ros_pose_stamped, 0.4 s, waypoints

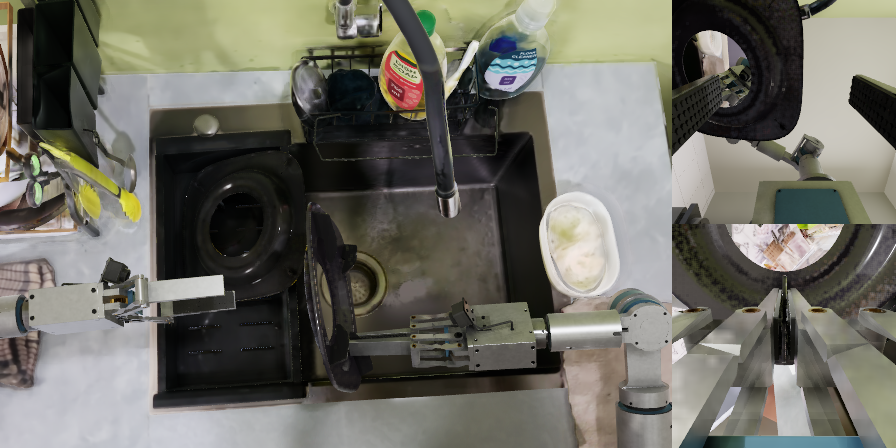R 380 -14 143, 2 99 -14, 70 -12 -71, 3. L 435 132 278, 4 -100 0, 0 0 100, 91. Camera 281 25 1151, 25 -2 -97, -7 -100 0
right_pose: {position: {x: 0.3803, y: -0.0144, z: 0.1425}, orientation: {x: -0.703, y: -0.278, z: -0.255, w: 0.602}}
right_gripper: {position: 0.0027}
left_pose: {position: {x: 0.4351, y: 0.1323, z: 0.2777}, orientation: {x: 0.707, y: 0.014, z: 0.014, w: 0.707}}
left_gripper: {position: 0.0911}

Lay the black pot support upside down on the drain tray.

right_pose: {position: {x: 0.3802, y: -0.0144, z: 0.1428}, orientation: {x: -0.702, y: -0.279, z: -0.256, w: 0.603}}
right_gripper: {position: 0.0000}
left_pose: {position: {x: 0.4302, y: 0.0346, z: 0.2673}, orientation: {x: 0.702, y: 0.013, z: 0.005, w: 0.712}}
left_gripper: {position: 0.0934}
